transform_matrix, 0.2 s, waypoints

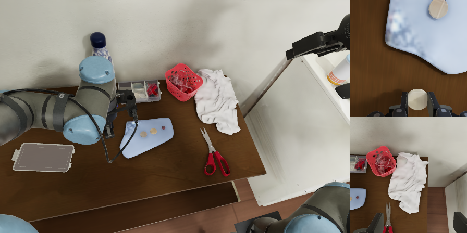R 378 -402 432, 47 1 -88, 2 -100 0, 87. L 462 70 49, 0 0 -100, -100 -7 0, 27. Camera 89 38 749, 47 -26 -84, -26 -96 15
right matrix: 0.882 0.016 0.472 0.378 0.014 -1.000 0.008 -0.402 0.472 -0.001 -0.882 0.432; gripper: 0.087
left matrix: 0.074 -0.997 -0.001 0.462 -0.997 -0.074 -0.002 0.070 0.002 0.001 -1.000 0.049; gripper: 0.027

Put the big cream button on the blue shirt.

left matrix: 0.136 -0.991 0.000 0.444 -0.991 -0.136 -0.002 0.012 0.002 0.001 -1.000 0.047; gripper: 0.000
